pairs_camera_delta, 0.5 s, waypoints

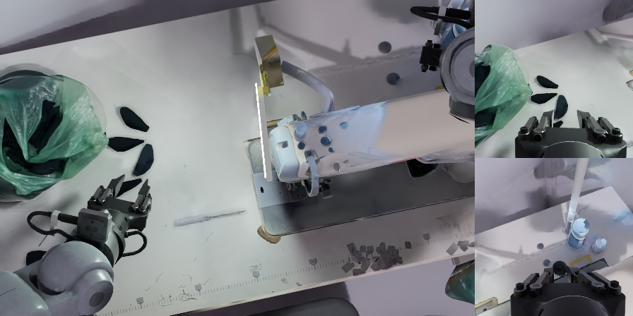R 304 -150 1168, 8 -17 98, 99 16 -5, 22. L -169 39 1283, 14 -46 88, 98 20 -6, 39. Camera 1321, 0 -31 -95

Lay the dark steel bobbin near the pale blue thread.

R: position x=+21 y=-69 z=+68 rotation rx=-3.0 ry=+4.3 rz=+15.6 grip=-15 | L: position x=+0 y=+0 z=+0 grip=+1
